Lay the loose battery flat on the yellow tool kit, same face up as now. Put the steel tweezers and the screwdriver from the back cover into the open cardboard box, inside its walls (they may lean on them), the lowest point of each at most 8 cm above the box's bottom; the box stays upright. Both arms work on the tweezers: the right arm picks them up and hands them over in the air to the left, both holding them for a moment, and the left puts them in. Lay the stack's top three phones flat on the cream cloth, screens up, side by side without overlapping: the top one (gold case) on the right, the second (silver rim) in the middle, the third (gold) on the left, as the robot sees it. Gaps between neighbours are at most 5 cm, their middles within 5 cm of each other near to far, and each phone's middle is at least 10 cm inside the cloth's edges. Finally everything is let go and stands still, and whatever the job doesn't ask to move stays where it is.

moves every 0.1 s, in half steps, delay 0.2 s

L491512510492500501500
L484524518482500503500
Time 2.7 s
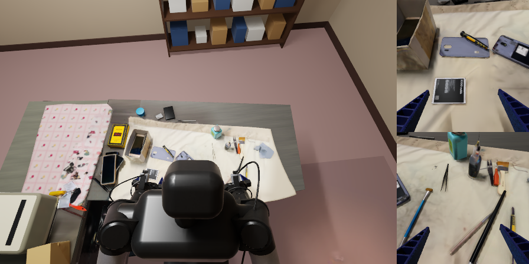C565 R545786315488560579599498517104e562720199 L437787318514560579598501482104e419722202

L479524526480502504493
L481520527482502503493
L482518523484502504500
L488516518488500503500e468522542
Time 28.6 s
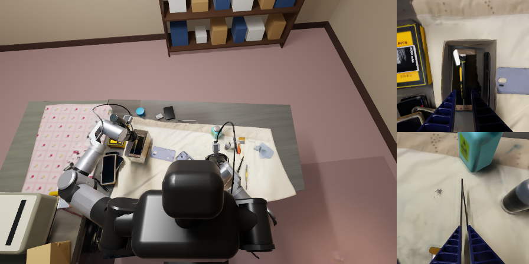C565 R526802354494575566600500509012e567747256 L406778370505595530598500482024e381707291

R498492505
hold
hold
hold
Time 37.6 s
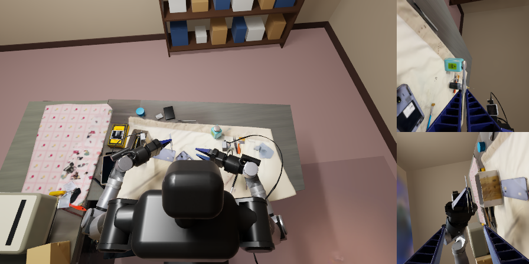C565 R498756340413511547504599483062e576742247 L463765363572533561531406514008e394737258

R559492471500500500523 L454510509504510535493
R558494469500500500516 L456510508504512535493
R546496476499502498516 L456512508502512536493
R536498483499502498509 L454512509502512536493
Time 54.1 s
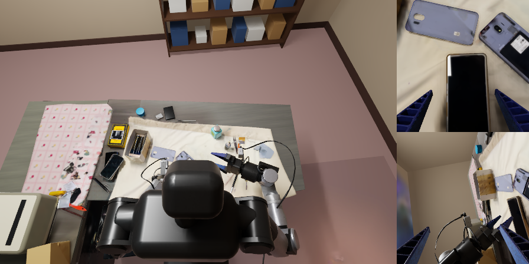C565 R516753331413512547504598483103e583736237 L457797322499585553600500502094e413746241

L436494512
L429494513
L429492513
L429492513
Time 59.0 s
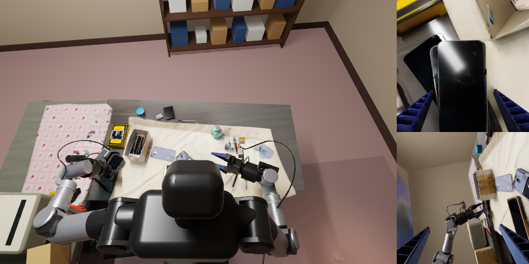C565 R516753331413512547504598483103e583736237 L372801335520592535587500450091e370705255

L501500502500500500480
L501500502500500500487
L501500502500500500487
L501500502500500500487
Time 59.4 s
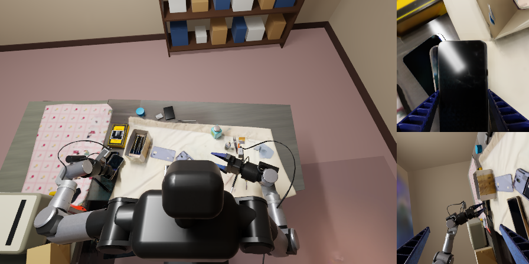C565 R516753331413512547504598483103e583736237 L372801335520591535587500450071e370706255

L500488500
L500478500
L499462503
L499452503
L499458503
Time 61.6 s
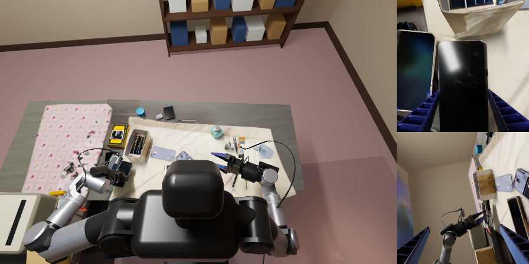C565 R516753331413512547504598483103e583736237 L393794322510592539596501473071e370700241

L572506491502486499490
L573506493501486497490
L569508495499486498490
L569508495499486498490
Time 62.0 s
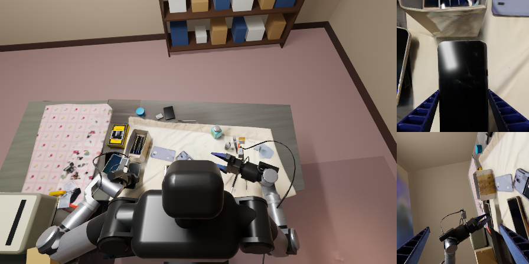C565 R516753331413512547504598483103e583736237 L406796320506591540599501484071e375712238

L570508496502486499490
L572510496502486499490
L571512494501488497490
L569514495501490497490
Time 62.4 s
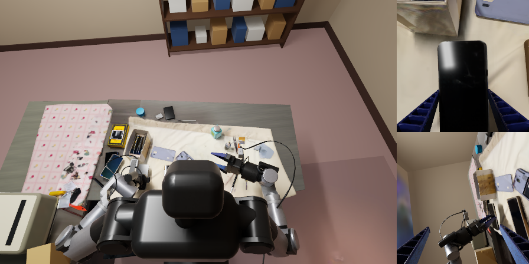C565 R516753331413512547504598483103e583736237 L419798318501591541600501496071e384725238

L556524494
L545532494
L520534496
L509532501
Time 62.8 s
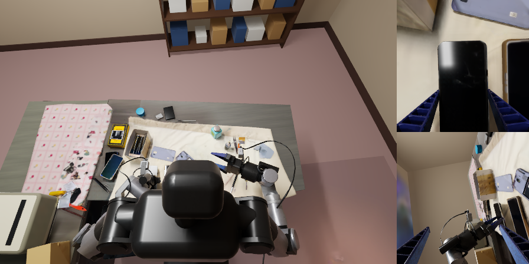C565 R516753331413512547504598483103e583736237 L431803317499591541600500502071e393734239

L501524502
L500516500
L501506502500500500514
L500502500500500500514
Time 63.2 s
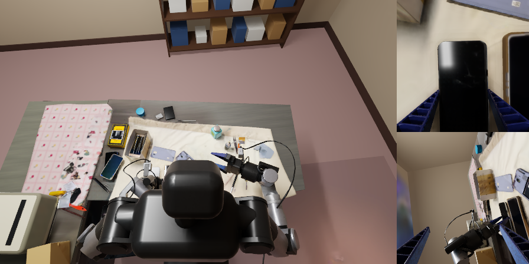C565 R516753331413512547504598483103e583736237 L433808317499591541600500502071e395736239

L500500500500500500510
hold
hold
hold
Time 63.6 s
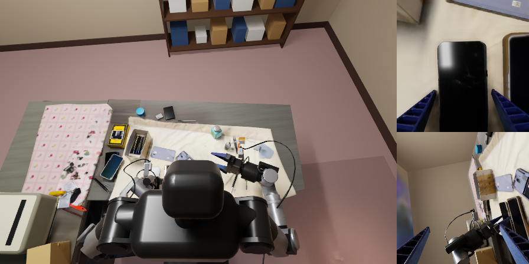C565 R516753331413512547504598483103e583736237 L433809317499591541600500502084e395736239

hold
L500488500
L500474500
L494458500
L487448501
L486456502
L488468503e497496497
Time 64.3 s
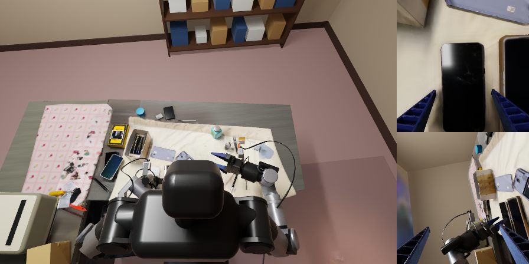C565 R516753331413512547504598483103e583736237 L433803317499591540600500502084e394735239

L494484500e503500497
L498494501
hold
hold
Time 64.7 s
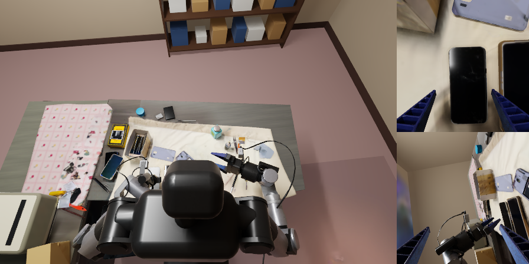C565 R516753331413512547504598483103e583736237 L431797317499591541600500502084e393734239

L484498504
L469498509
L446496516
L437496520
L430494523501498502505
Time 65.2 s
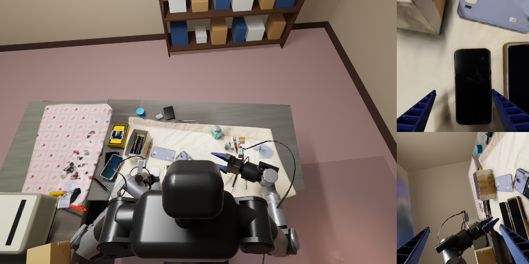C565 R516753331413512547504598483103e583736237 L427797318500591541600499501084e390732239

L431494521501498502505
L431494521
L431494521
L429494521501508502500
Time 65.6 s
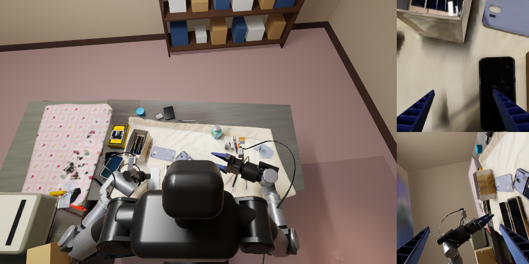C565 R516753331413512547504598483103e583736237 L414796322500591541600499502088e384725239

L429496521503516501500
L427496522503516501505
L428494520503516501505
L429494521504518500500
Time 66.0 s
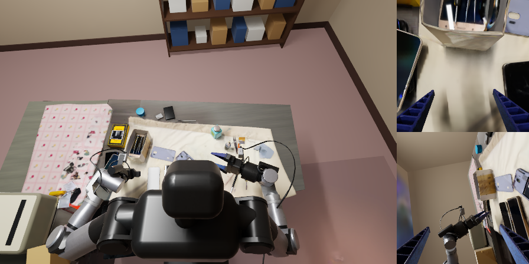C565 R516753331413512547504598483103e583736237 L401795327504591542600499493089e377716240

L429496521504518500500
L428496520503516501500
L434494519503516501500
L453496513503510501500
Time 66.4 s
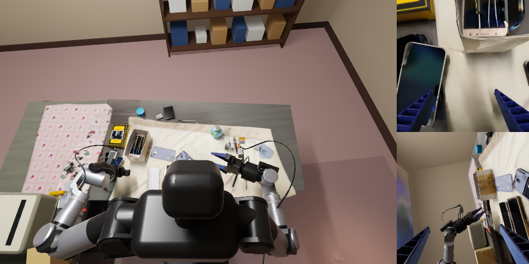C565 R516753331413512547504598483103e583736237 L388794331511590543598499478093e372708242

L462496514503506501500e499500507
L466496512503508501500e499502507
L467496514503506501500
L472496512502506499500
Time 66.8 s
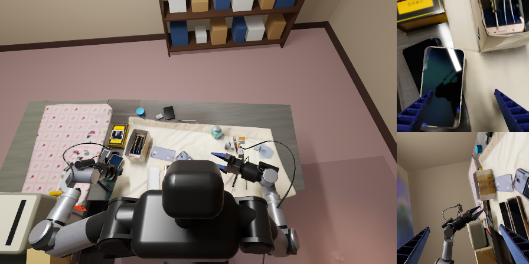C565 R516753331413512547504598483103e583736237 L379793333514589543595500470093e371704244

L480496509
L481496506501502502500
L485496506501504502500
L488496507
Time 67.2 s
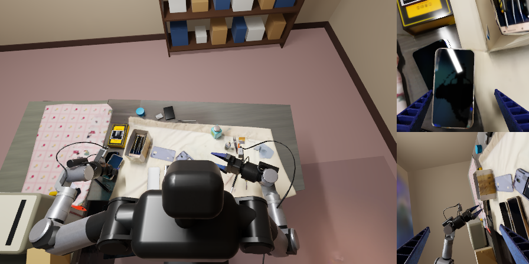C565 R516753331413512547504598483103e583736237 L375793334516589543594500466093e370704246

L487498505502502499500
L489498505502504499500
L487498505
L493498505
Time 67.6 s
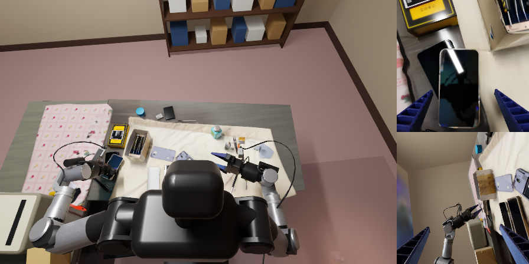C565 R516753331413512547504598483103e583736237 L372793335517588544593500463093e370704247

L497498503
hold
hold
hold
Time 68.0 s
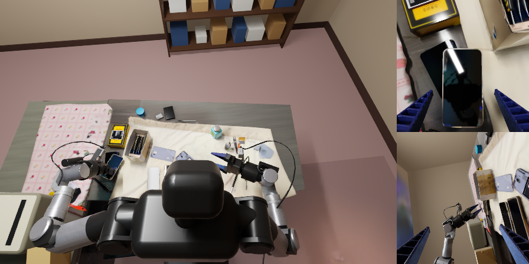C565 R516753331413512547504598483103e583736237 L371792336517588544593500463093e370705247

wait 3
L500512500
L498526501
L499540498
L498544501
L500538500
L500530500
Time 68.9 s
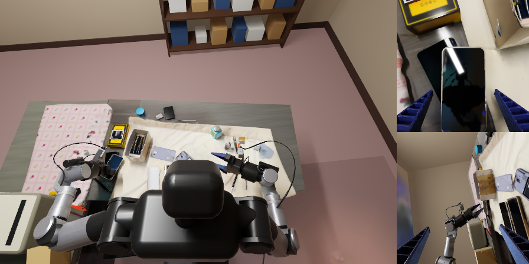C565 R516753331413512547504598483103e583736237 L371798336518588544593500463093e371708248

L500520500
L499514498
L500508500500502500469
L502504499500502500469
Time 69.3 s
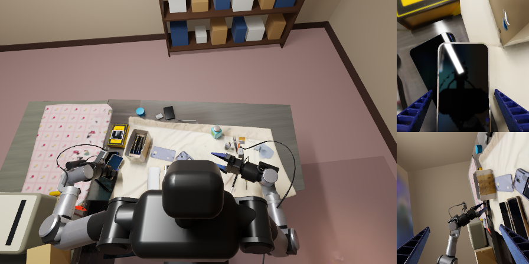C565 R516753331413512547504598483103e583736237 L371803336518588544593500463093e373712250

L502502499500500500481
L501502497500500500487
L501502497500500500487
L501502497500500500487
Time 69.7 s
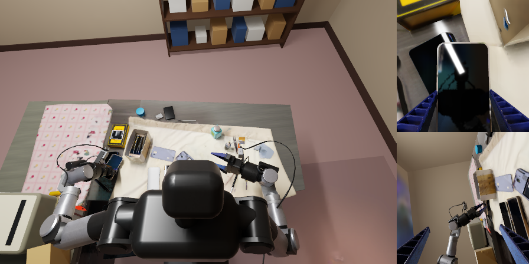C565 R516753331413512547504598483103e583736237 L371803336518588544593500462076e373712250

L501492497
L501480497
L498462501
L498452505
L498458505
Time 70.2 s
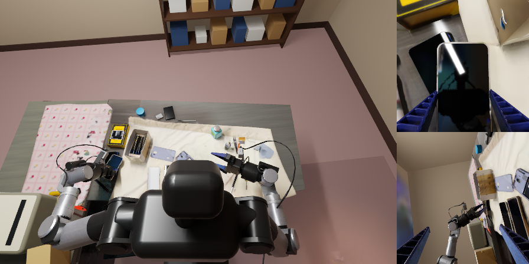C565 R516753331413512547504598483103e583736237 L371801336518588544593500463076e372710249

L499470503
L498484501
L498492501
L499496503
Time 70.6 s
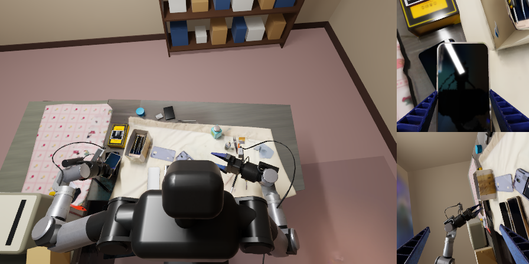C565 R516753331413512547504598483103e583736237 L371795336518588544593500462076e371706248

L499496503
L499496503
L499496503
hold
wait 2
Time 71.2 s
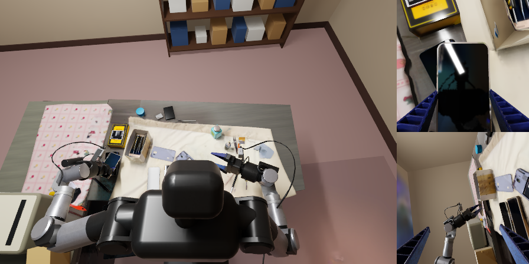C565 R516753331413512547504598483103e583736237 L371794336518588544593500462076e371705247

hold
L506502484500496500490
L513504469500490500490
L528510453498486501490
L541510448500484500490
L555508451502484499490
L560508457500484500490
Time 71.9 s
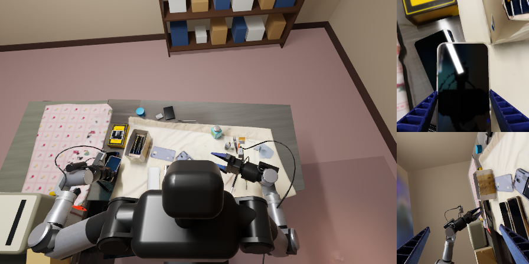C565 R516753331413512547504598483103e583736237 L374795329513588545596500471076e371704241

L567506469499484498490
L570508475501484497490
L574510480502484499490
L575510483499482498490
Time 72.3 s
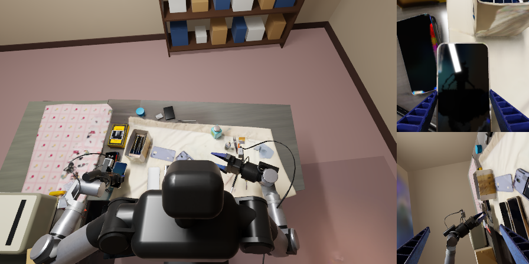C565 R516753331413512547504598483103e583736237 L385796322507588546599501484076e376707232

L577510491501484497490
L576514496502484499490
L569526493501488497490
L561534496501494497490
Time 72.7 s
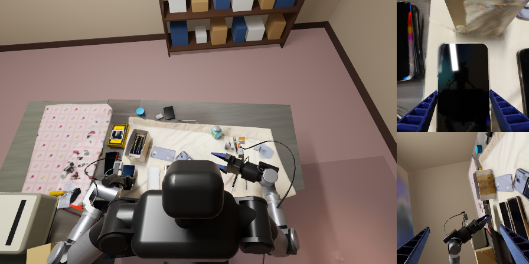C565 R516753331413512547504598483103e583736237 L399799318500588547600501498076e384718226

L533538495
L514538498
L500528500
L502520499
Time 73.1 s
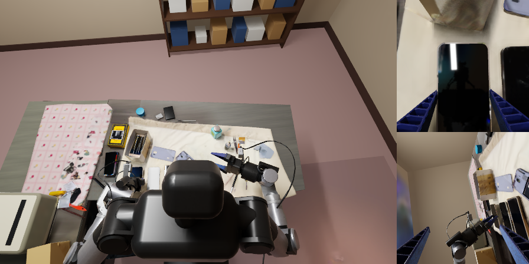C565 R516753331413512547504598483103e583736237 L408805317499588547600500502076e392727225

L503510501500502500514
L504504500500502500514
L504502500500500500510
hold
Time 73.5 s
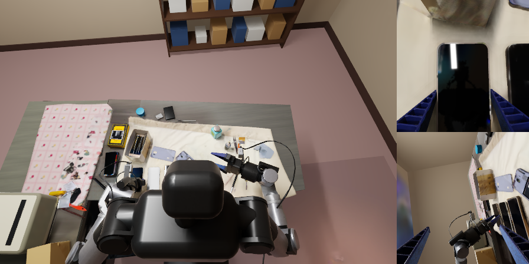C565 R516753331413512547504598483103e583736237 L408808317499588547600501502083e393728226

L504502500
hold
hold
L500486500
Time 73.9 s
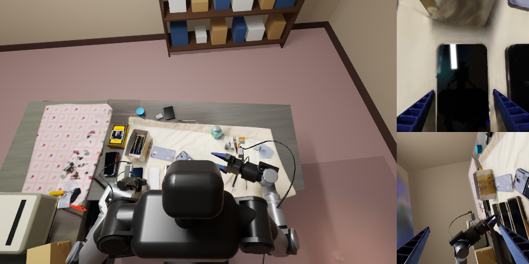C565 R516753331413512547504598483103e583736237 L408808318499588547600501502089e393728226

L499472498
L495444498
L493428494
L491420493502500499512
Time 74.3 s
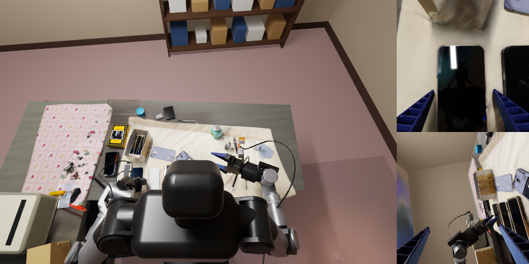C565 R516753331413512547504598483103e583736237 L408804317499588547600500502089e392726225

L488424488502500499512
L487444490501500502510
L491460495
L497480497
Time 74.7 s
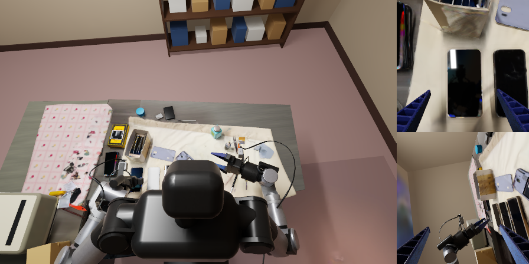C565 R516753331413512547504598483103e583736237 L407790315499588547600500502100e387720223

L497494499
hold
hold
hold
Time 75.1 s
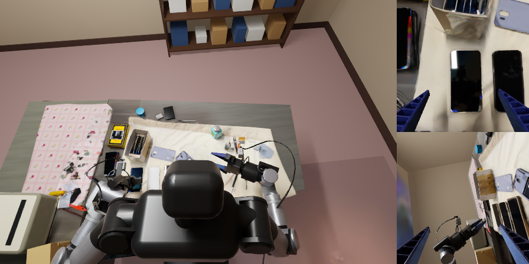C565 R516753331413512547504598483103e583736237 L406786315499588547600500502103e386718223

hold
hold
hold
hold
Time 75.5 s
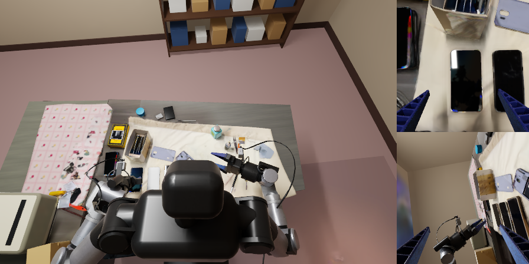C565 R516753331413512547504598483103e583736237 L406786315499588547600500502103e386718223

hold
hold
hold
hold
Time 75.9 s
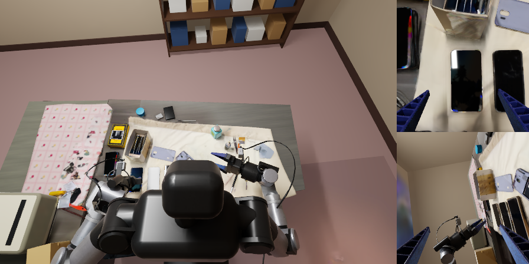C565 R516753331413512547504598483103e583736237 L406786315499588547600500502103e386718223

hold
hold
